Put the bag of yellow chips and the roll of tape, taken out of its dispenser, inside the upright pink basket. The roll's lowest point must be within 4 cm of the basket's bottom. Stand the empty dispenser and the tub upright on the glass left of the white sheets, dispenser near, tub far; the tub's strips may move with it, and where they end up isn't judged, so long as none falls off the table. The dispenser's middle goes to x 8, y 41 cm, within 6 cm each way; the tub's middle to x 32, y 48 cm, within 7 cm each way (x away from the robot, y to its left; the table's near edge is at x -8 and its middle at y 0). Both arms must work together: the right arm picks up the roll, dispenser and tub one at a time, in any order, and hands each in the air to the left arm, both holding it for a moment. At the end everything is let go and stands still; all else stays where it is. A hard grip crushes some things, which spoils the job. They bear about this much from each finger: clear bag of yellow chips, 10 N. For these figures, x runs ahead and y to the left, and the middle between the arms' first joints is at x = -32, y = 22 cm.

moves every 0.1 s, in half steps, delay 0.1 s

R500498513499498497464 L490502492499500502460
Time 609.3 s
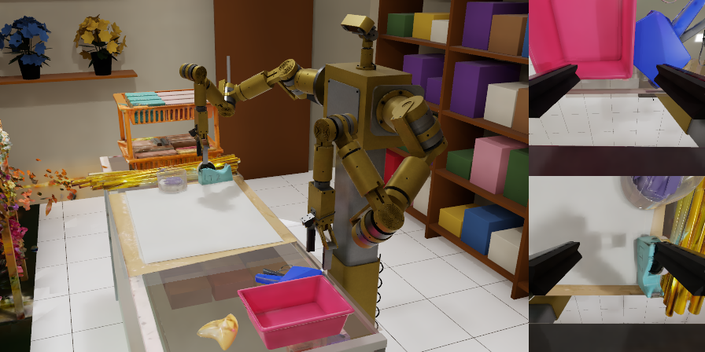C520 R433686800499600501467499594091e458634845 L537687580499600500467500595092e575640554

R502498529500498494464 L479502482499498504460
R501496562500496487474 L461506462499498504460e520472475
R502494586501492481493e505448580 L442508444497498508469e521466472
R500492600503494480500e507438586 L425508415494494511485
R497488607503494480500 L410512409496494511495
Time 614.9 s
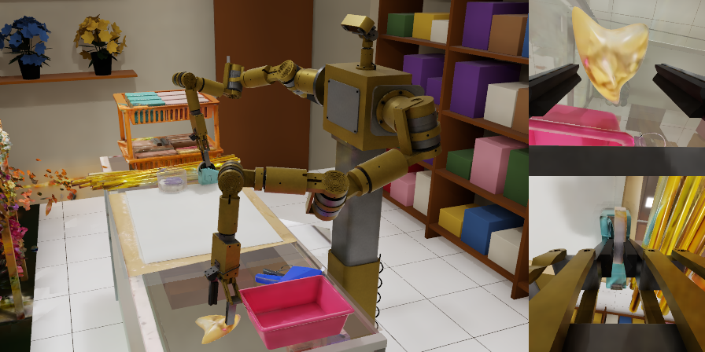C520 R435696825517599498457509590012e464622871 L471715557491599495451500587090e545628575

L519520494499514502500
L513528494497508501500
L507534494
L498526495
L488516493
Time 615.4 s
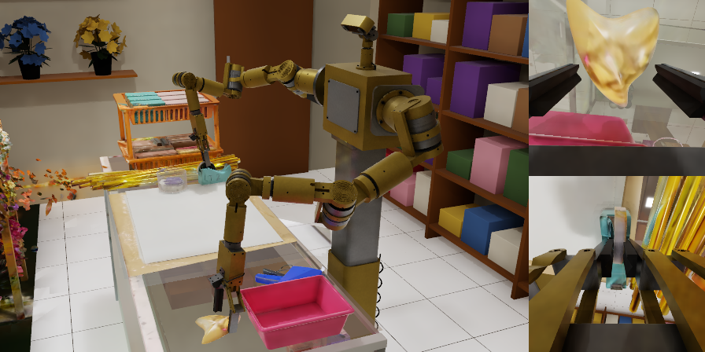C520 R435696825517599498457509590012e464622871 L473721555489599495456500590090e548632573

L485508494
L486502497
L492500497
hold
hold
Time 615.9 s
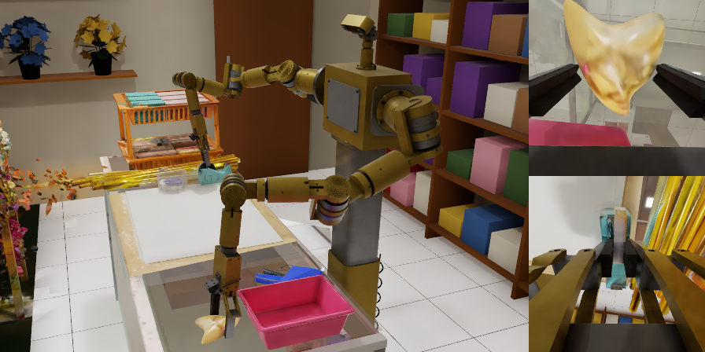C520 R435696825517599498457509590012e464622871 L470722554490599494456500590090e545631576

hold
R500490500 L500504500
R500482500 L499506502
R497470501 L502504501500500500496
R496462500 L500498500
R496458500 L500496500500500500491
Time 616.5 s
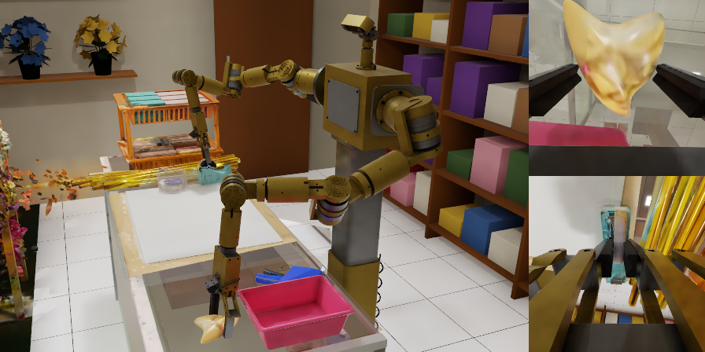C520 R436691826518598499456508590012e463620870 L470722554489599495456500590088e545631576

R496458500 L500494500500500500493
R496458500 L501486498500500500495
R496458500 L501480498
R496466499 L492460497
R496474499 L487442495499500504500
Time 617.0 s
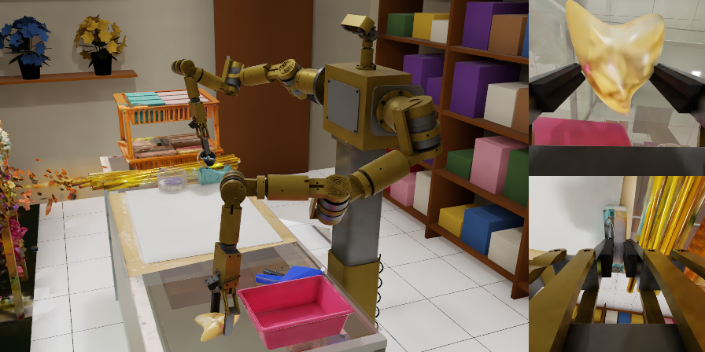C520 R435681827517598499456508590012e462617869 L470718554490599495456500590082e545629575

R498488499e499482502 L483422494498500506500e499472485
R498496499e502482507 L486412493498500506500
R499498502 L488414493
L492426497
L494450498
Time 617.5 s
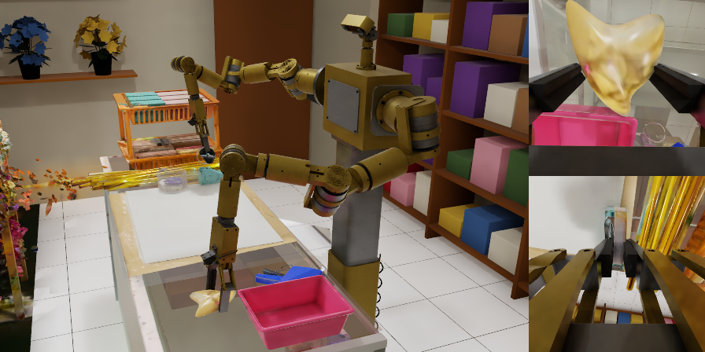C520 R435680826517598499456509589012e461615869 L468698553487599493457500590082e544622573

L496468499
L498484499
L498494499
hold
hold
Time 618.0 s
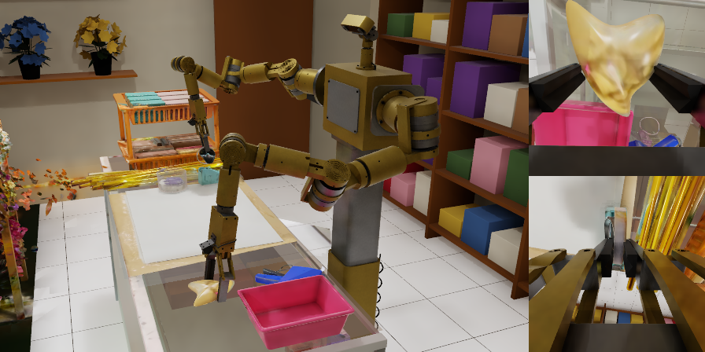C520 R435680826517598499456509589012e461615868 L467694553486599493457500590082e545620571

hold
R502500490500498500490 L513500500
R503498480497494501490 L523500502
R510498450492486504490 L551502500
R513500430490480505490 L572502501
R518500404486472508490 L601502499
R523498385484466509490e482514455 L621502502
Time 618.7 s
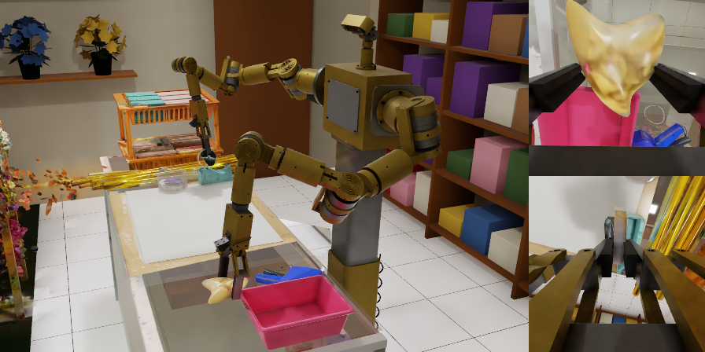C520 R438679813514599495444512582012e459618863 L481693555486599493457500590082e556627563

R525498375484464509490e481514446 L630504499
R523496372484464509490 L633502498
R525496369481464510490 L611530498
R527496369481464510490 L588558498
R528496372482462508490 L554582498
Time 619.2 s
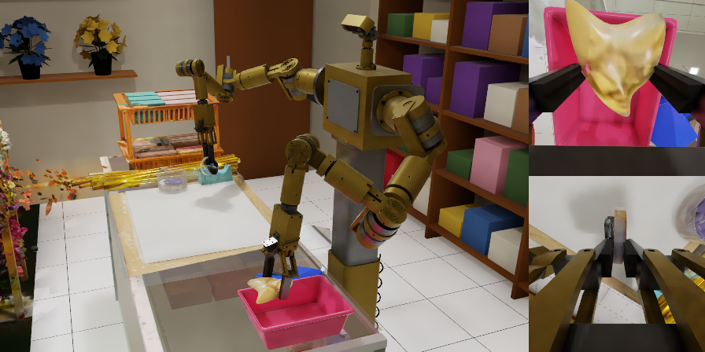C520 R444679780509598483420517558012e455622847 L510698556485599493457500590082e577638552

R529496368482462508490 L525594496
R529496368482464508490 L511582500
R530496371482464508490 L510568502
R530496371482464508490 L506548500
R530496371482464508490 L506534500
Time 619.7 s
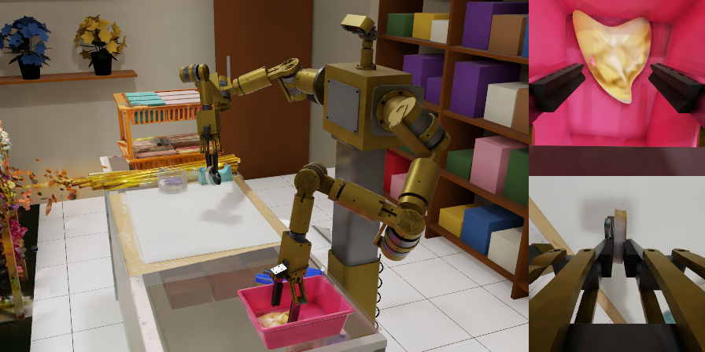C520 R450678747508595470405516525012e454627829 L512715555486599493456500590082e587644552

R532496371484464509490 L504516501
R532496371484464509490 L504506501
R500500500500500500490 L500500500
R500500500500500500490
R496502477496492505490
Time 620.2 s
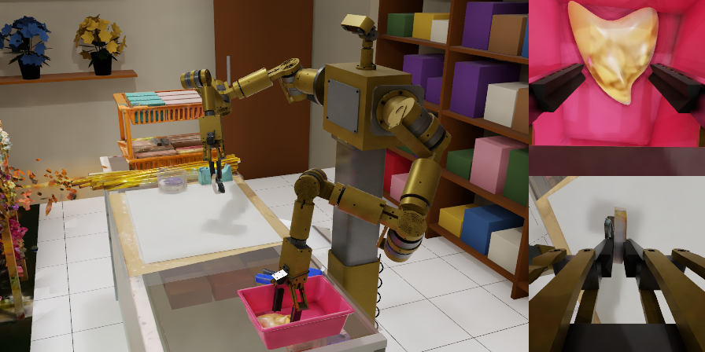C520 R452677730509593464401512506012e455628817 L513717555486599493456500590082e588645552

R510500478
hold
hold
R501500496500498500490 L500500500500500500509
R502500490499496502490 L500500500500500500509
R506498477497494501490 L500490500500500500507
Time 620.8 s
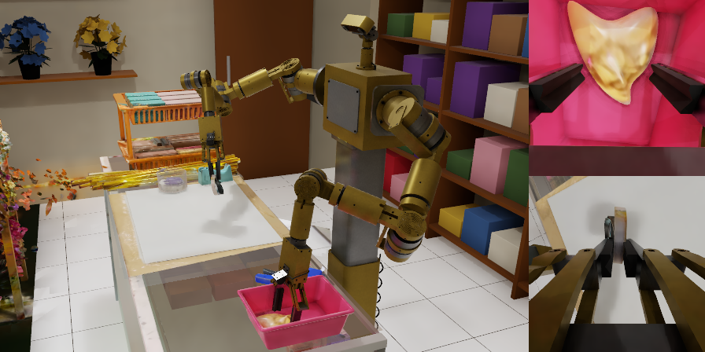C520 R454677726510592463401512503012e455628814 L513717555486599493456500590089e588645552

R510498467496490500490 L500478500
R513498454493486502490 L498450499
R514498443492484504490 L498428499
R519498430490482505490 L492400499
R521496420490478505490 L490382503
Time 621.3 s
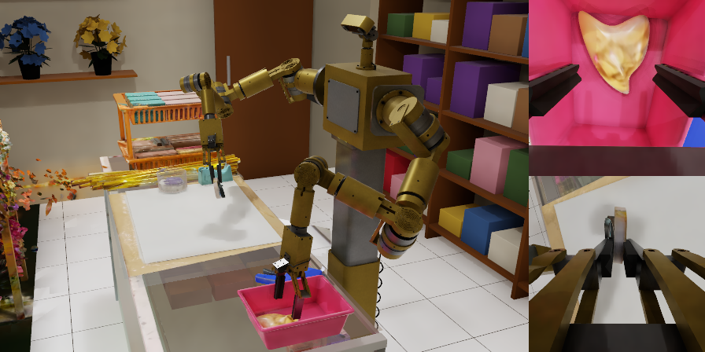C520 R456677713512590458401508490012e457628807 L514704556488599493457501590090e583641551

R521496418490478505490 L476380530503512510500
R524494417490478505490 L467386556505524515500
R522498427490480505490 L458422585506534519460
R520496435490482503490 L448454607506542524460
R516498450493486502490 L453478617509546522470
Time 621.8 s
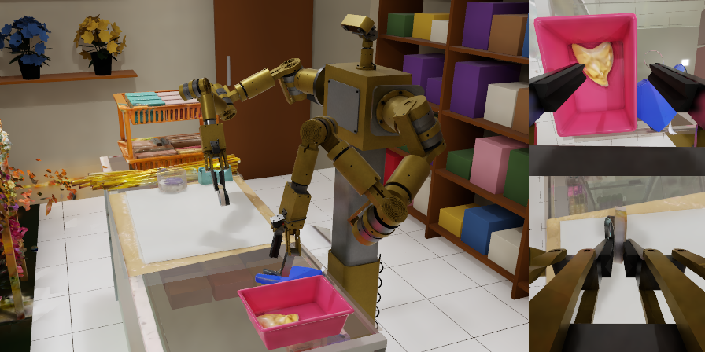C520 R461676694516587453405502470012e460627796 L506681572475597502479493598060e574635552

R513498458495490502490 L455484618510546521490
R510500474497492501490 L457488616510544521500
R508498484 L458488619510544521500
R503498492 L460488620510546521500
R501498496 L458486619510546521500
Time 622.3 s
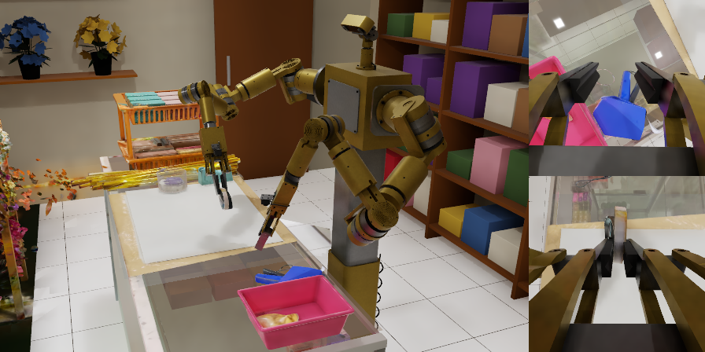C520 R463676688518586452406500465012e462626791 L494677603461589524524485596049e570640558

L459488617510544521500
L458488619510544521500
L458488619510544519500e466524547
L458488619510544519500e462520550
L459486623510544521500
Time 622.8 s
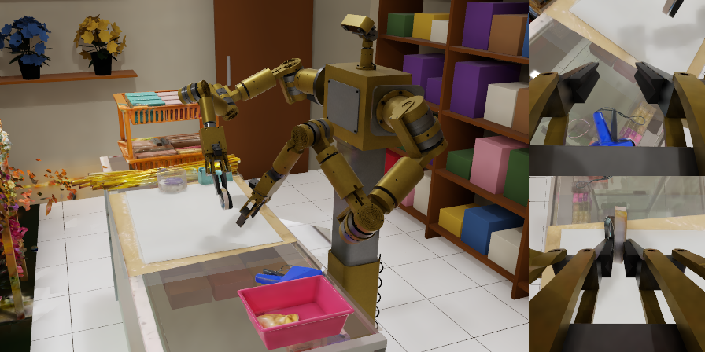C520 R463676688518586452406500465012e462625791 L482673633460578548564487576049e562645567

L460486622510544521500
L460486620510544519500
L460486615508544518500
L466486598507536515500
L472488583509528512500
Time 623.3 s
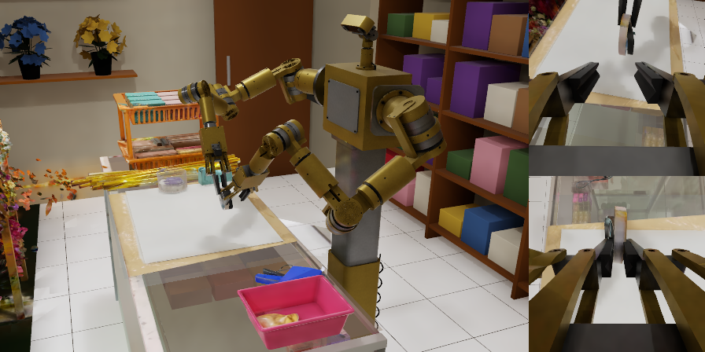C520 R463676688518586452406500465012e462625791 L472670662470567567590497544049e553646579

L482492555505520508500
L489494534503512503500
L494496517
L498496506
hold
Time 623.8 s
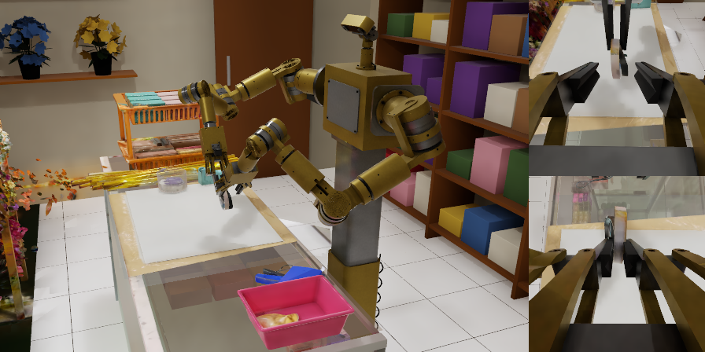C520 R463676688518586452406500465012e462625791 L469669670474564572594499534049e547644585

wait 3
L497508509
L493516519
L491528531
L487538540
L491534537500500500460
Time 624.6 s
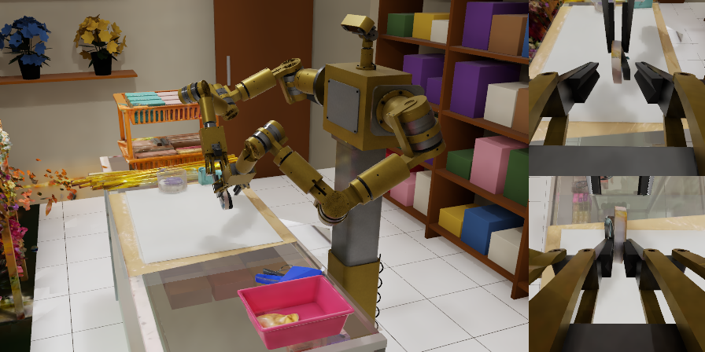C520 R463676688518586452406500465012e462625791 L466673676474564572594499535049e547645588

L496524528500500500460
L499512515500500500463
L500506504500500500483
L500502500500500500488
L502502501500500500488
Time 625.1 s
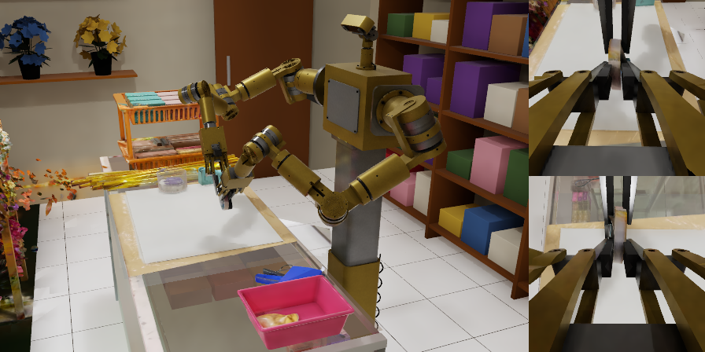C520 R463676688518586452406500465012e462625791 L466676679473564572594500535013e547647591

L501500503500500500488
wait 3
R500500500500500500539
R500500500500500500539
R500500500500500500532
R500500500500500500513
hold
hold
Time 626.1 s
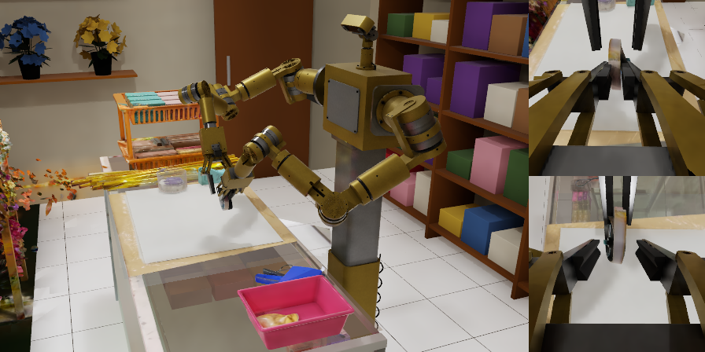C520 R463676688518586452406500465049e462625791 L466676679473564572594500535013e547647590

hold
R498492506 L504500489498500499490
R496482511 L511500481
R490462526 L522498457494500498490
R483448541502504501500 L534498436491500497490
R474466578508518496473 L545496412487500495490
R471490607514528492473 L554494394485498494490
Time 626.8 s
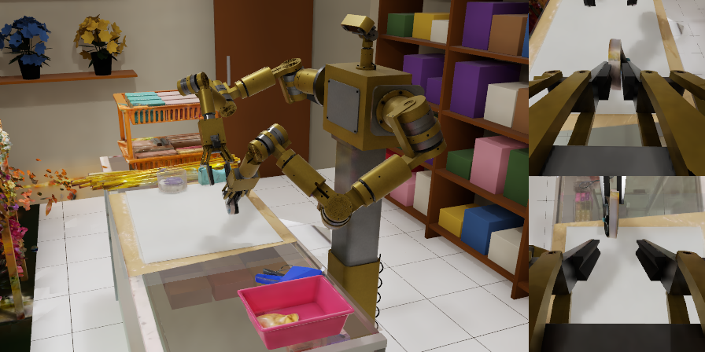C520 R461667697517587453405502470041e459623797 L474677668477570568594499533013e550646583

R468514622519534490482 L555494384482498496490
R468526627521536490500 L558494383482498496490
R470530628521536490500 L559492385484498496490
R470528628521536489500 L560494383485498494490
R470528628521538489500 L559494381483498494490
